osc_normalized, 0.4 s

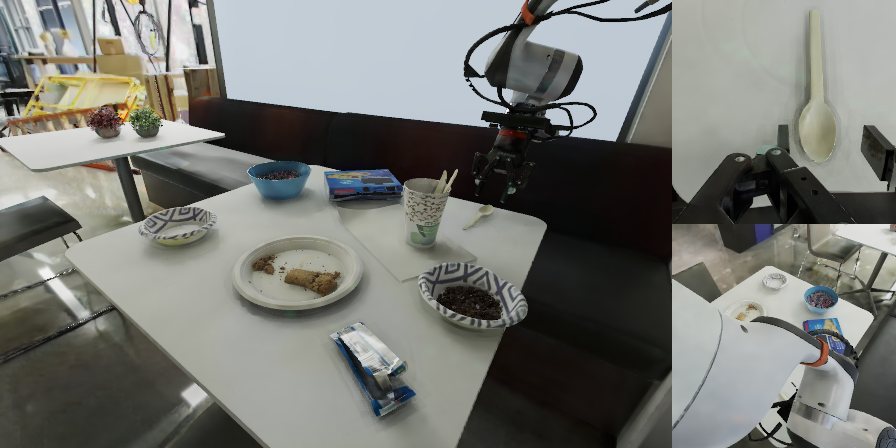R 434 -354 46, 4 50 -86, 100 -9 0, 57. Camera 268 471 345, 55 -70 -45, -79 -62 0

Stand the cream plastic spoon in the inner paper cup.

[0.018, 0.010, -0.033, 0.000, 0.000, 0.000, -0.29]
